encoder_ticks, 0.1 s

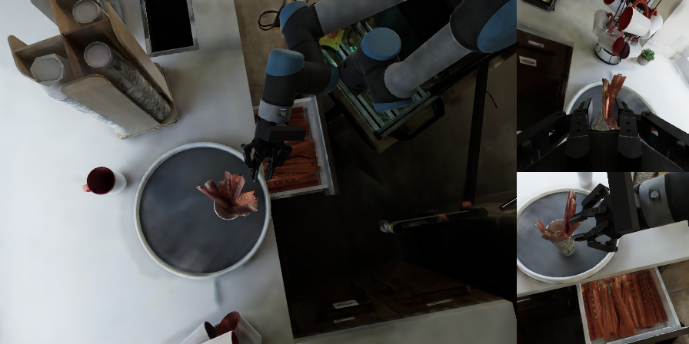R joints -200 -98 119 -145 -43 -78, 564 124 283, 61 55 -56, 79 -45 42, 30. Camera 620 182 1095, -6 -8 -99, -81 59 0
-233,938,3402,393,1557,1166,30

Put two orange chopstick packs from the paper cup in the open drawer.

-215,975,3399,343,1546,1188,30
